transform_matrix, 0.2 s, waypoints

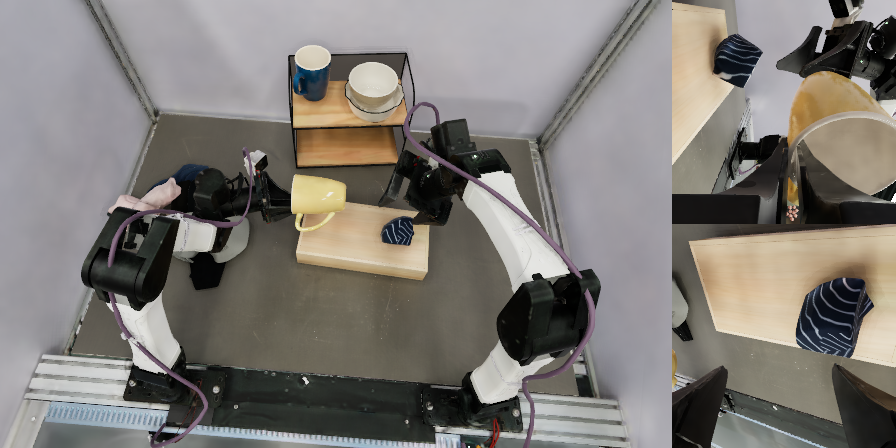R 363 -135 193, 33 38 -86, -16 -88 -45, 87. L 364 77 185, 32 -95 -1, 3 0 100, 7. Camera -83 -14 921, 48 1 -88, 7 -100 2
right matrix: 0.931 -0.158 0.330 0.363 -0.284 -0.881 0.379 -0.135 0.231 -0.446 -0.865 0.193; gripper: 0.087
left matrix: 0.946 0.033 0.323 0.364 0.323 0.004 -0.946 0.077 -0.033 0.999 -0.007 0.185; gripper: 0.007

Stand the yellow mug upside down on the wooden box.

right matrix: 0.929 -0.096 0.356 0.372 -0.339 -0.603 0.722 -0.091 0.146 -0.792 -0.593 0.210
left matrix: 0.947 0.033 0.321 0.364 0.321 0.004 -0.947 0.077 -0.033 0.999 -0.007 0.185; gripper: 0.000
